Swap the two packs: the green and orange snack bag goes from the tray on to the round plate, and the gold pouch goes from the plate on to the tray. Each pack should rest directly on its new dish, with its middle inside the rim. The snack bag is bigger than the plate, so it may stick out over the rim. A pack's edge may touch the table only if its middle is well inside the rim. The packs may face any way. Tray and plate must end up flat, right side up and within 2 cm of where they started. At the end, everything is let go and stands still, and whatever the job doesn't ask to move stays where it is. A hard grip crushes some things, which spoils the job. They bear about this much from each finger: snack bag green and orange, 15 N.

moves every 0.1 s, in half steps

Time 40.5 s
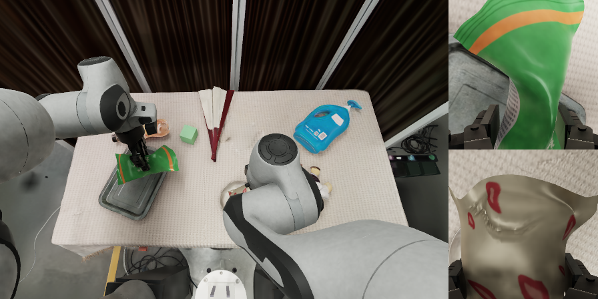C567 R522677289502600498547498412063e551537208 L434675313510592463523462410043e430543241

R509484495504498504490
R505486494504498504490
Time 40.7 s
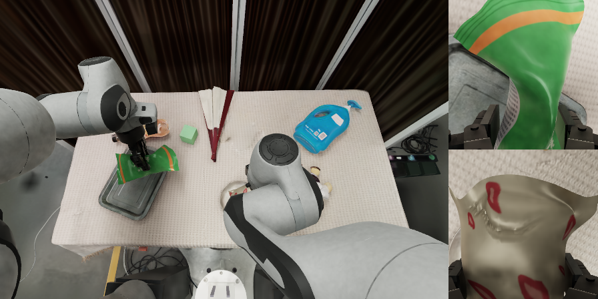C567 R523676289502600499547498412063e551537207 L435675313510592463523462410043e430543241

R504486496504498504490
R504486496504498504490
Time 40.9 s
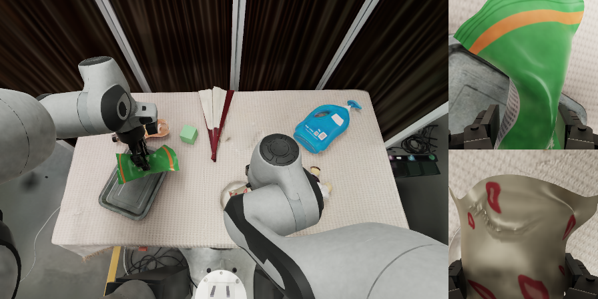C567 R523676289502600499547498412063e551537207 L435675313510593464523462410043e430543241

R504486496504498504490
R502490498
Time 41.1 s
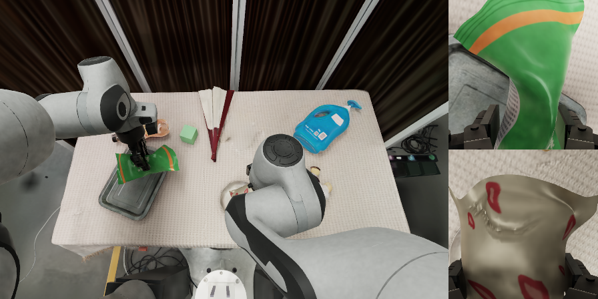C567 R523675289501600500547499412063e551537205 L435675313510593464523462410043e430542241

R500494498
hold
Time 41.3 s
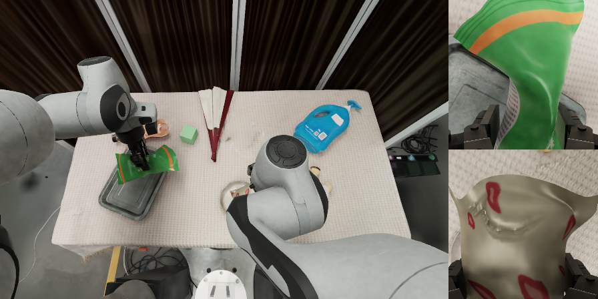C567 R524674289500600500547500412063e552537204 L435675313510593464523462410043e430542241

R496502500
R494504499
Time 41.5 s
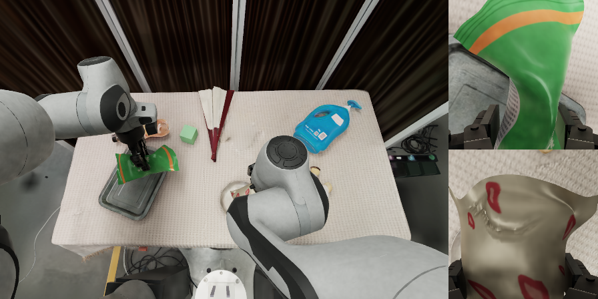C567 R524674288500600501548500412063e552537203 L435675313510593464523462410043e430542241

R494504499
R496504502
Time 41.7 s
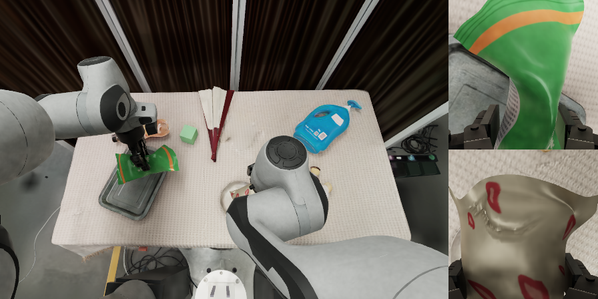C567 R523674288500600501548500412063e552537203 L435675313510593464523462410043e430542241

R498504502
R498504502
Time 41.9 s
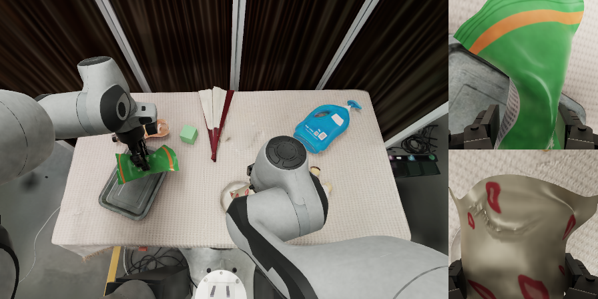C567 R523674288500600501548500412063e552537203 L435675313510593464523462410043e430542241

R498504502
R498504502
R498504502
R500504502
R500504502
R498504502
R498502504
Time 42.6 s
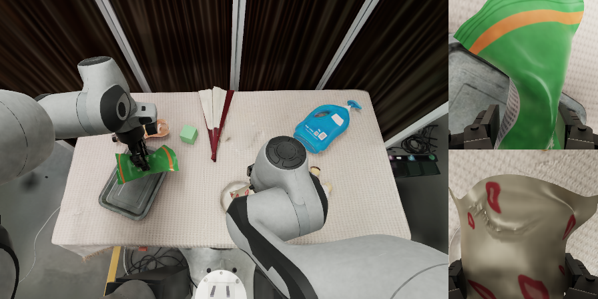C567 R523675288500600500548500412063e552537204 L434675313510593464523462410043e430542241

R498500504
R497500506
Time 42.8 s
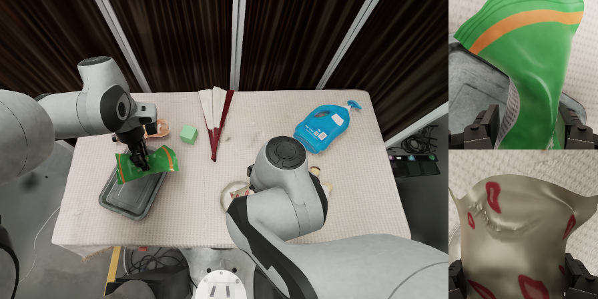C567 R523675288500600500548500412063e552537204 L434675313510593464523462410043e430542241

R497498506
R497498506
hold
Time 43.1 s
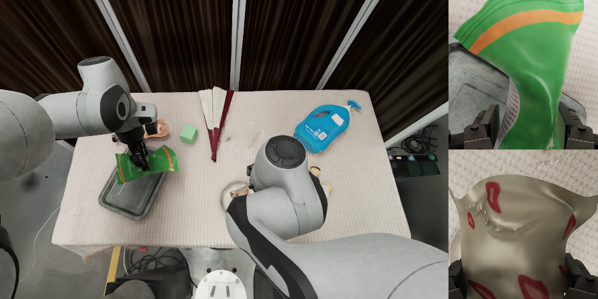C567 R523675288500600500548500412063e552537204 L434675313510593464523462410043e430542241

hold
hold
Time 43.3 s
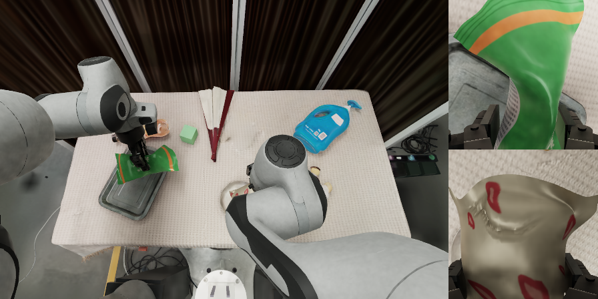C567 R523675289500600500548500412063e552537204 L435675313510593464523462410043e430542241

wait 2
R520494500 L529500493
R538486500 L558500486498500500500
R550482499 L578500480
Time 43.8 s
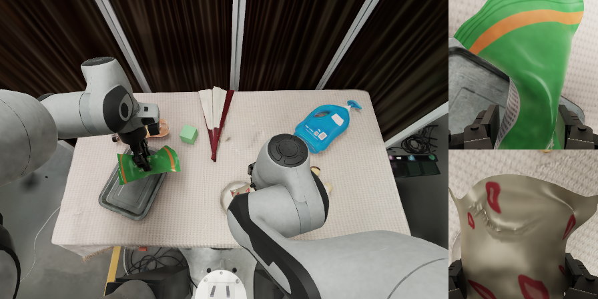C567 R525675289500600500547500412063e552536204 L437675312509593463522462410043e431542241

R567474497 L597500476498500502500
R579466492 L603498472
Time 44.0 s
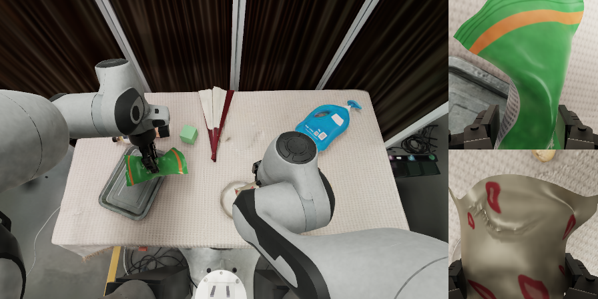C567 R528674290499600499546500411063e553536204 L444675311507592462522462410043e432542241

R590458487 L607496471
R576460484 L585494474
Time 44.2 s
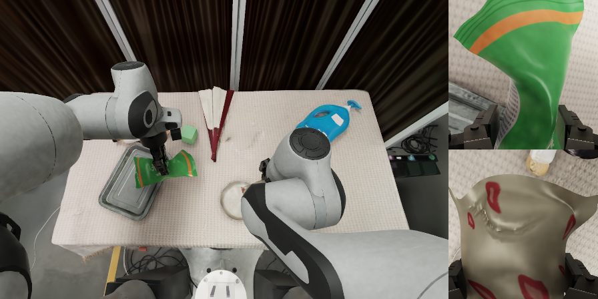C567 R532673291498600499546500411063e554537203 L449676309506592462522462410043e434542240

R578460480502496496490 L583492474498496498500
R581462478503494494490 L583490472
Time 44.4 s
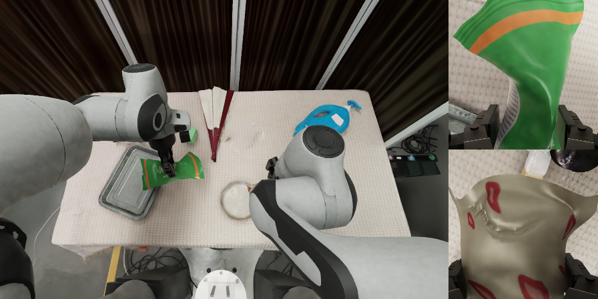C567 R537670291497600499545501411063e555537199 L456676308506592462522461410043e435542240

R591462479503494494490 L596490469
R578468480501494494490 L581490472
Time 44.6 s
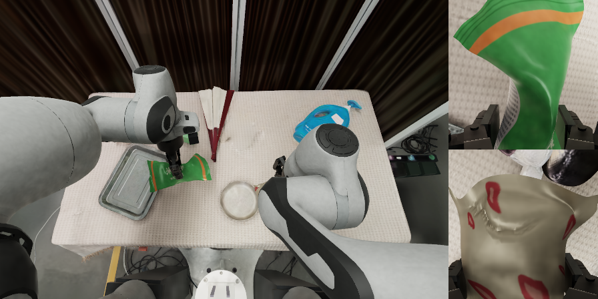C567 R542668291497600500545501411063e556537196 L462676306505592461522461411043e437542240

R579466478501494494490 L585492472
R579466478501494494490 L587492471498496498500
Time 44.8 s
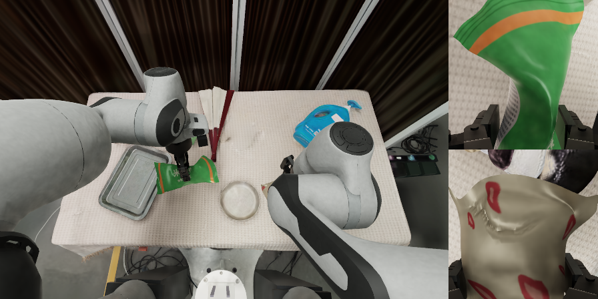C567 R547667291497600499546501411063e556537194 L468676304505592461522461411043e438542239

R585464478501494492490 L596492469
R574466479501494494490 L583492474
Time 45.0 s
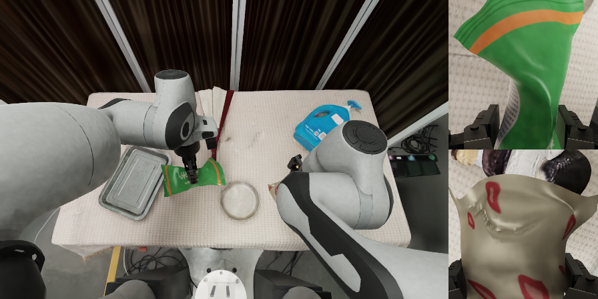C567 R551665291497600499546501411063e557538192 L474675302504592461522461411043e439542239

R568468479501496494490 L587494477
R564468480501494494490 L591494477496496498500
